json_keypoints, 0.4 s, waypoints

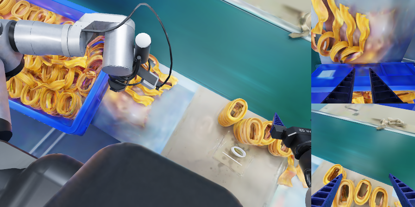R 432 -311 213, 76 23 -60, 30 -95 1, 103. L 334 212 130, 0 7 -100, -100 -5 0, 32. Camera 143 -3 870, 22 11 -97, 44 -90 0
{"right": {"points": [340.6, -338.8, 285.5, 413.6, -252.0, 212.3, 450.7, -369.7, 213.9]}, "left": {"points": [334.2, 203.8, 250.2, 308.5, 210.6, 130.3, 360.2, 213.1, 130.6]}}

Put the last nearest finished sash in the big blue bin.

{"left": {"points": [333.8, 185.9, 220.2, 308.1, 195.0, 100.5, 359.7, 193.1, 100.4]}}
